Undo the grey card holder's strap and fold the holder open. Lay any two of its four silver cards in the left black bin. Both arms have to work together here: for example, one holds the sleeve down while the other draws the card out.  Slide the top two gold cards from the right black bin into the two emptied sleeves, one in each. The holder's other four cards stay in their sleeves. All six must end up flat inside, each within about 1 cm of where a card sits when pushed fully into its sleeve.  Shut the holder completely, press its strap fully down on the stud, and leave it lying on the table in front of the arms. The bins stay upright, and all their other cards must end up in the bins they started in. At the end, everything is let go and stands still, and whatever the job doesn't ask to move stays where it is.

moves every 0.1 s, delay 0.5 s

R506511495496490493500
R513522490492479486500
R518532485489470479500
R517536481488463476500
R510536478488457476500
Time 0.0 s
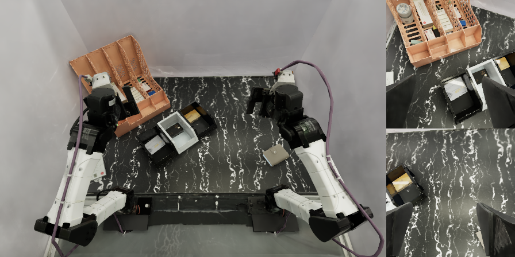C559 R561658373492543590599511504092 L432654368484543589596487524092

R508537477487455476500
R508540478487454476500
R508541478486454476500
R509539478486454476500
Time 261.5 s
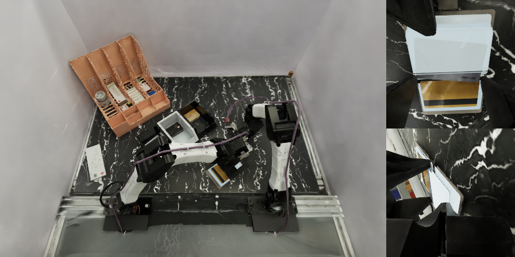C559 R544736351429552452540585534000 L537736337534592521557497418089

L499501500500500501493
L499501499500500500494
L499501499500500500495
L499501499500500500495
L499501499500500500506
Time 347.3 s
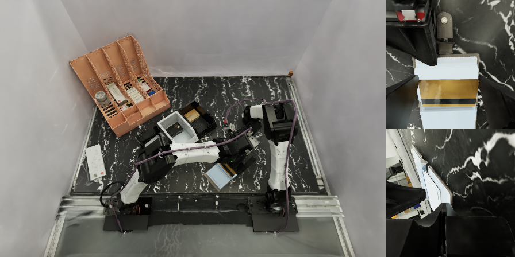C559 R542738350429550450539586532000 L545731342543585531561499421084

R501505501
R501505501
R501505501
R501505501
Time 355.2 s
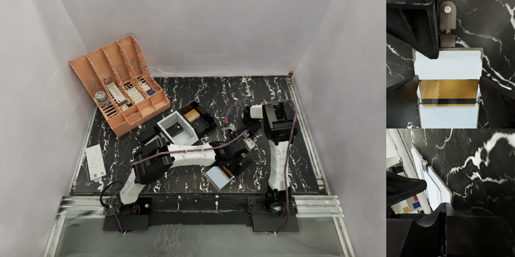C559 R542738350429550450539586532000 L543732341544583534563499422084

R501505501 L500500500
R501505501 L500500500499500500500
R501505501 L499500500
R501505501 L499500499
R501505501 L499500499499500501500
R501505501
R501505501
R501505501
R501505501
R501505501 L502498500
R501505501 L503498500
R501505501 L503498500
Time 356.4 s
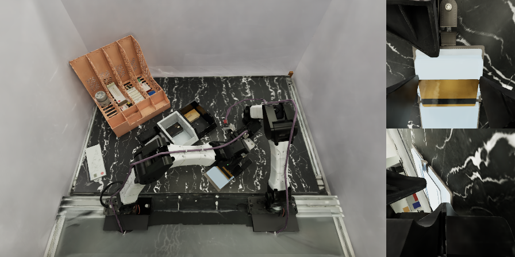C559 R542738350429550450539586532000 L542733341543584534563499422084

R501505501 L503498500
R501505501 L502499500
R501505501
R501505501
R501505501
R501505501
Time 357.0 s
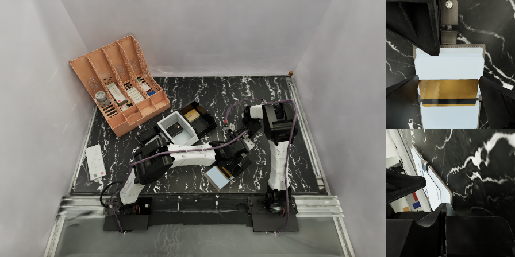C559 R542738350429550450539586532000 L542733341543584534563499422084

R501505501
R501505501
R501505501
R501505501 L501500501
R501505501 L502499501501500499500
R501505501 L502499501502500498500
R501505501 L503499501502500497500
R501505501 L503499500502500497500
R501505501 L501500499503500497500
R501505501 L499502499503500497500
R501505501 L498503498503500497500
R501505501 L498503500
R501505501
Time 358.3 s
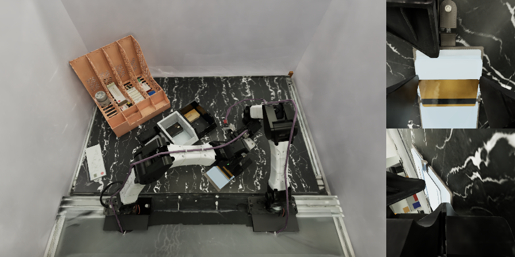C559 R542738350429550450539586532000 L544732341545583534563499422084

R501505501 L500500502
R501505501 L499501502
R501505501 L498501501
R501505501 L498501500
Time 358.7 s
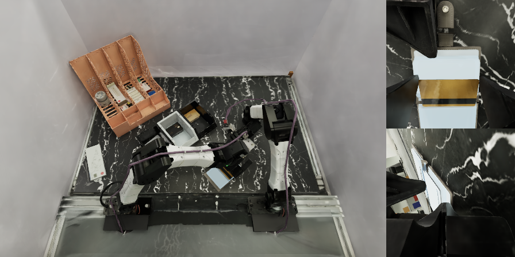C559 R542738350429550450539586532000 L543732340547581535562498422084

R501505501
R501505501
R501505501
R501505501
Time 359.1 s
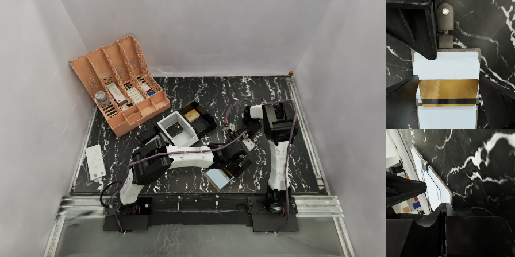C559 R542738350429550450539586532000 L544732341547580536563498422084

R501505501
R501505501
R501505501
R501505501
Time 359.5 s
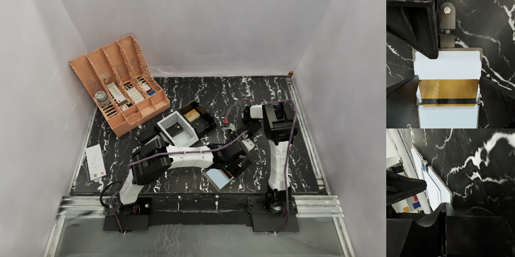C559 R542738350429550450539586532000 L543732341547580537563499422084

R501505501
R501505501 L499501500
R501505501 L499501499500500501500
R501505501 L498501499
R501505501 L498502499499500502500
R501505501 L497502499
R501505501 L496502499
R501505501 L495503499
R501505501 L495503499499500503500
R501505501 L495503499499500503500
R501505501 L495503499499500503500
R501505501 L496503499
R501505501 L496503499
R501505501 L496502499
R501505501 L497502499
R501505501
R501505501
R501505501
R501505501
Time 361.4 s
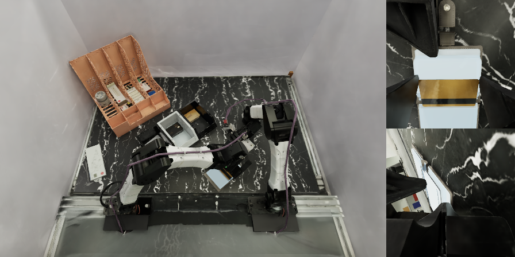C559 R542738350429550450539586532000 L542733340546581536563499422084

R501505501
R501505501
R501505501
R501505501
R501505501 L502499501
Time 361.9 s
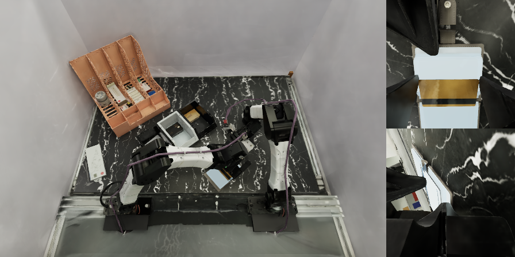C559 R542738350429550450539586532000 L542733340545582536563500422084

R501505501 L502499501
R501505501 L502499501
R501505501 L503499501
R501505501 L503499501
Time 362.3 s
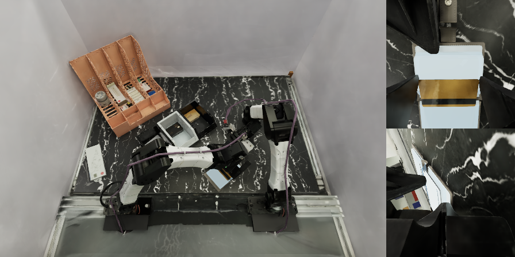C559 R542738350429550450539586532000 L541733340545582536563500422084

R501505501 L502499501
R501505501 L502499500
R501505501 L501499500499500500500
R501505501
R501505501 L500499499
R501505501 L499500498498500500500
R501505501 L498502497
R501505501 L498502498
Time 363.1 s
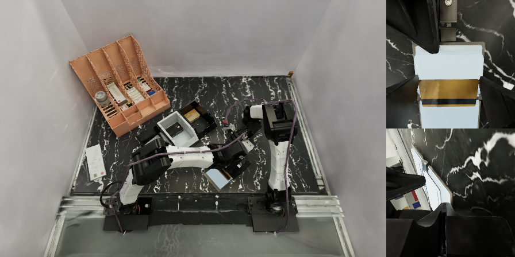C559 R542738350429550450539586532000 L542733340545582536563500422084

R501505501 L498502497
R501505501 L498502497
R501505501 L498502497
R501505501 L498501498
